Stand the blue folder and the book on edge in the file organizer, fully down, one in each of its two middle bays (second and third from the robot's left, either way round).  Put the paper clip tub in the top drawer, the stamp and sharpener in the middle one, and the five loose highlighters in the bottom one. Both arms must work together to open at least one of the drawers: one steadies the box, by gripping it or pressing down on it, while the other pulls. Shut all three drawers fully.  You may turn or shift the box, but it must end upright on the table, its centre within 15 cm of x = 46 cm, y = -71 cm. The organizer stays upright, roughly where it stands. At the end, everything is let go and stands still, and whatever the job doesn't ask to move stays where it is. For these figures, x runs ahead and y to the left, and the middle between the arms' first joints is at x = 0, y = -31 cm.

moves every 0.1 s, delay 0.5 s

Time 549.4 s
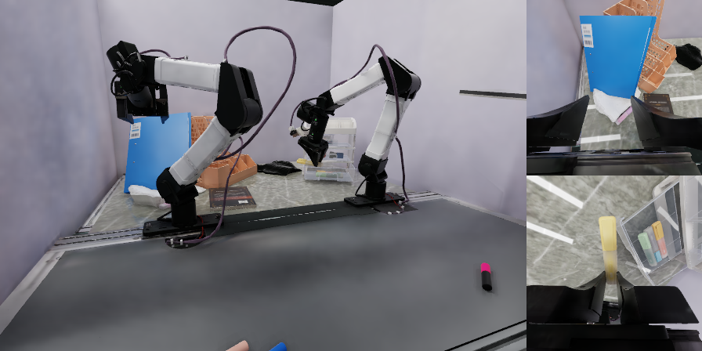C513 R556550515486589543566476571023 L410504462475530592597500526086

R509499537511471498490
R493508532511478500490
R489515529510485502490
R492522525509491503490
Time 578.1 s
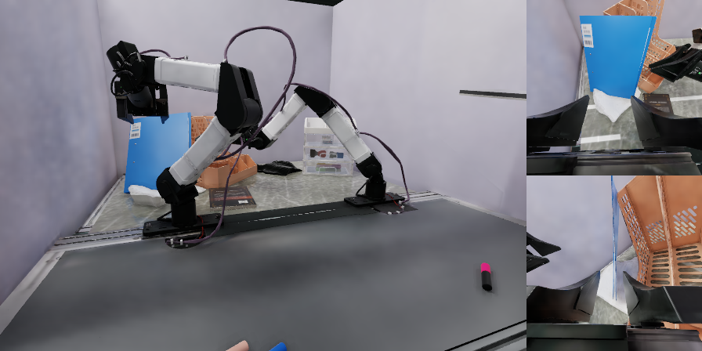C513 R437525505401489512504555583048 L410504462475530592597500526086

R500498501
R500498501
R500498501
R500498501
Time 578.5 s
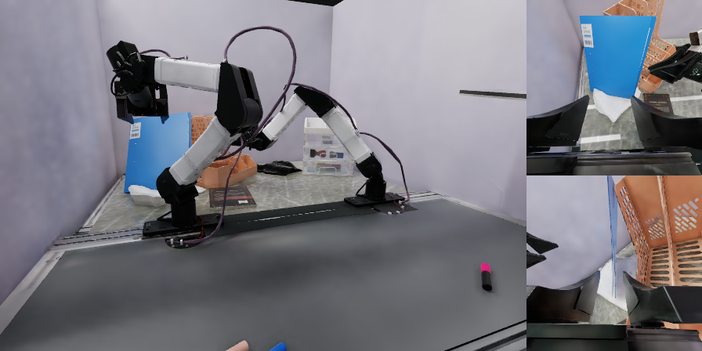C513 R438527504401491511505556583048 L410504462475530592597500526086

R500498501
R500498501
R500498501
R500498501
R500498501
R495498499
R490497497501501499500
R480498497
R470498496
R462501499
R460507501
R460511503500502498500
R460510503500503497500
R465508503500503498500
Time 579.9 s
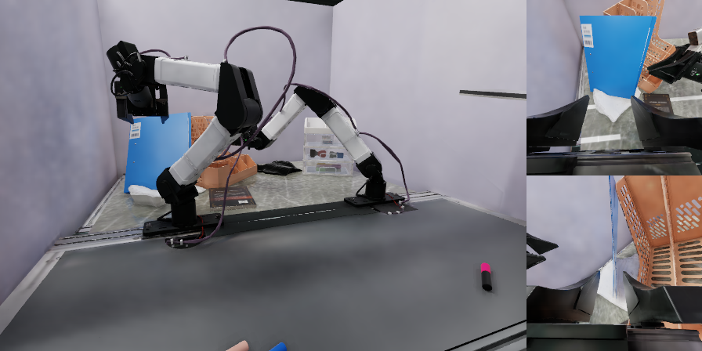C513 R436526503401491511504556583048 L410504462475530592597500526086

R470507502500502498500
R477507502
R481507502500502498500
R486505502501502498500
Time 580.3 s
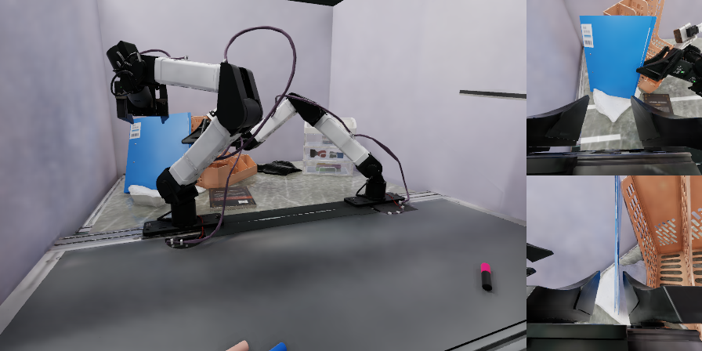C513 R424527503401490510503556583048 L410504462475530592597500526086

R489503501
R492502500
R494501501
R496501501
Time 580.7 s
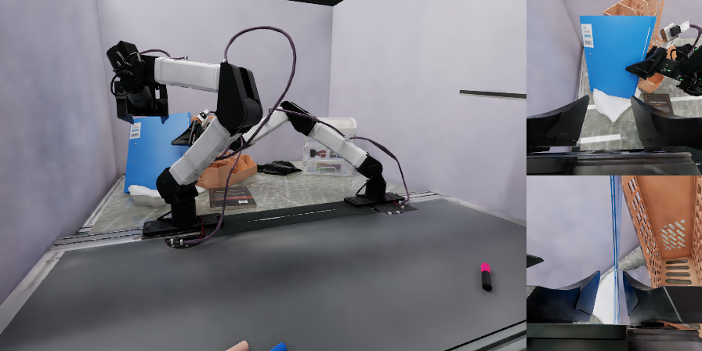C513 R415528503401491511504556583048 L410504462475530592597500526086

R496501501
R496500501
R496500501
R497500500
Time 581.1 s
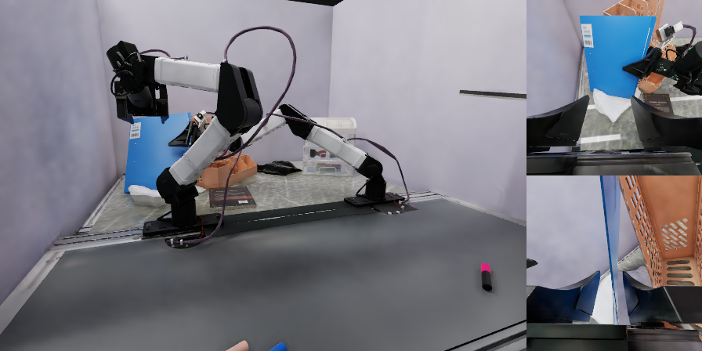C513 R413529503401492511505557582048 L410504462475530592597500526086

hold
hold
hold
R500500500500500500484
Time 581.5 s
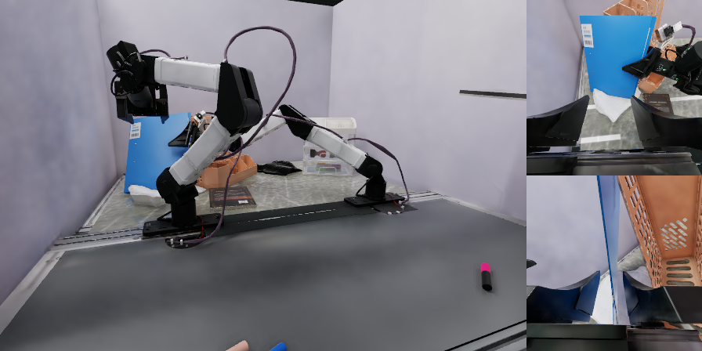C513 R412529503401492511505557582048 L410504462475530592597500526086

R500499500499500500484
R500500500499500500470
R500499500499500500482
R500499500499500500478
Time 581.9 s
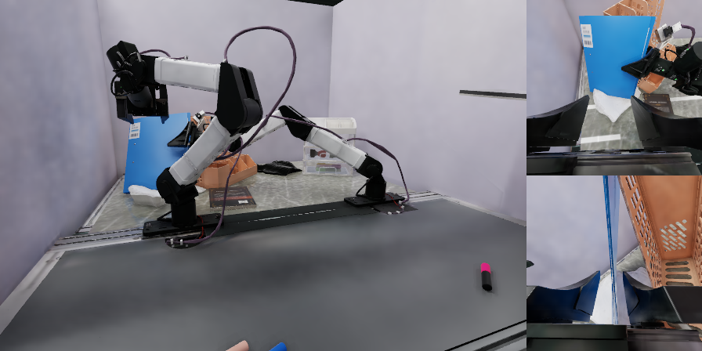C513 R412529503401492512506555583048 L410504462475530592597500526086

R500498500500500501490
R500497500500500501488
R500497499500499501490
R503488495502499502490
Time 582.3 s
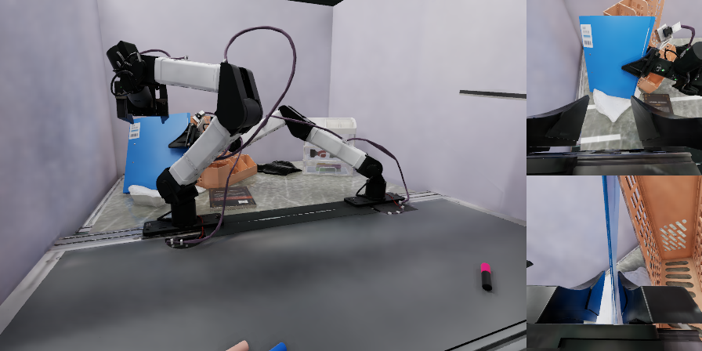C513 R412530503401493512506555583022 L410504462475530592597500526086

R505480490503500503490
R508471486505500504490
R510462481507500505490
R515451477509500506490
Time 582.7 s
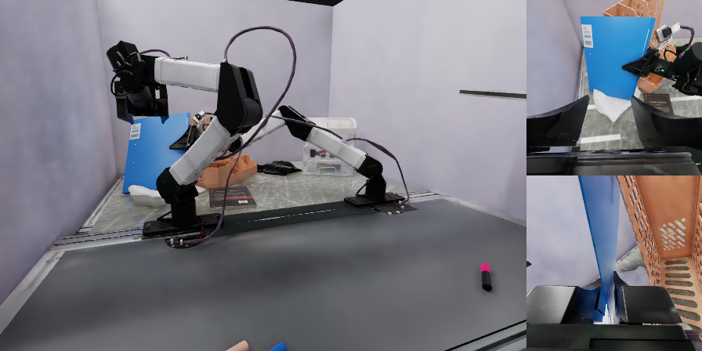C513 R412530503401493513507556583012 L410504462475530592597500526086

R518442474512500507490
R528431472516502510490
R536420471520505513490
R543410472522507516490
R545401474524508519490
R547399479524509521490
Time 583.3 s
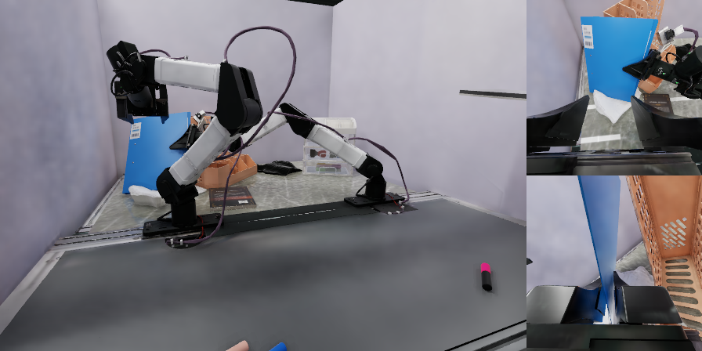C513 R413529500401494514509553584012 L410504462475530592597500526086

R550402486524510522490
R554414499521511520490
R556424509518511518490
R559437523514510516490
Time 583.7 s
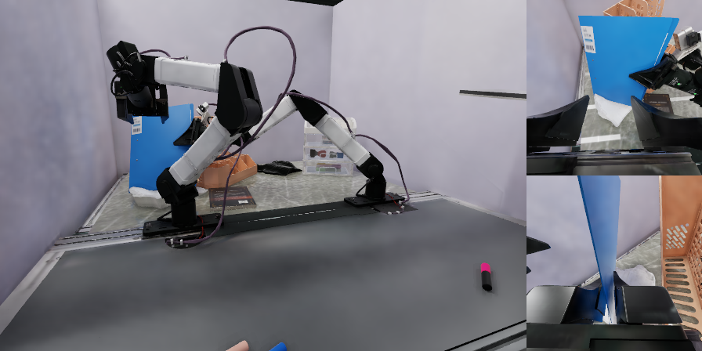C513 R421522490401493514510541591012 L410504462475530592597500526086

R561446531511509514490
R563452541510509513490
R565456546509510512490
R564457544511510512490
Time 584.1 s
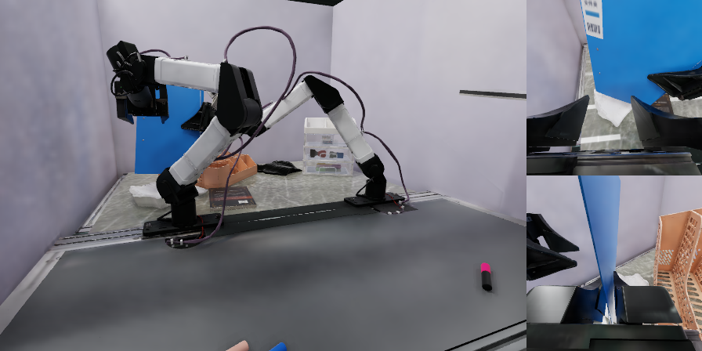C513 R432507484403481516511524596012 L410504462475530592597500526086

R564459537512510512490
R562460533514511512490
R563462533515512512490
R563463534516514511490
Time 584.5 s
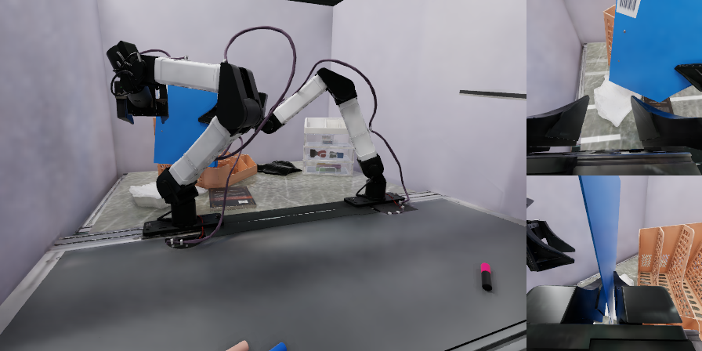C513 R446502493406477523520517597012 L410504462475530592597500526086

R564463535516515511490
R548464522514511510490
R533465509511506510490
R520467498509503509490
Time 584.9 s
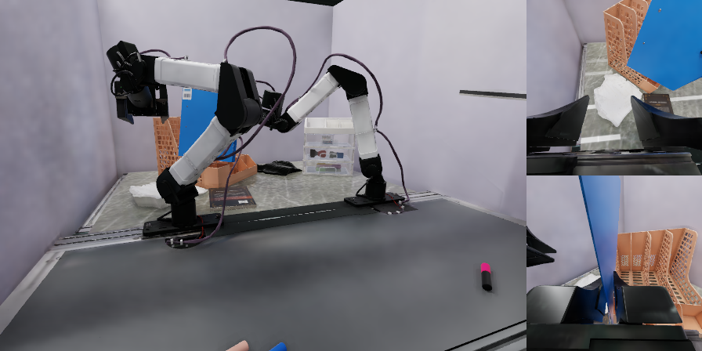C513 R462500507409474533531511594012 L410504462475530592597500526086

R516472494507501508490
R515474494506501508490
R515475494506500508490
R513476494505500507490
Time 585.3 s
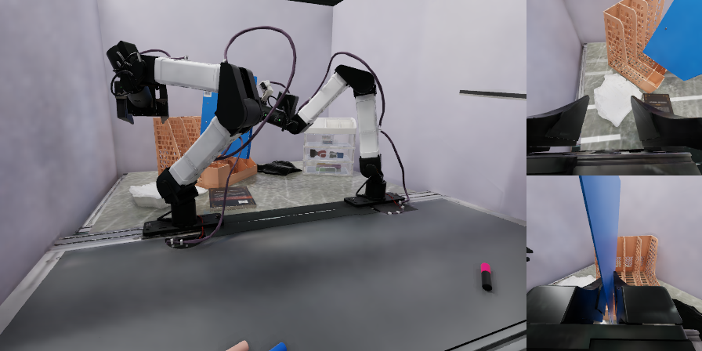C513 R475498518415469543544503590012 L410504462475530592597500526086

R509480496504500506490
R505489499502500503490
hold
R498508502
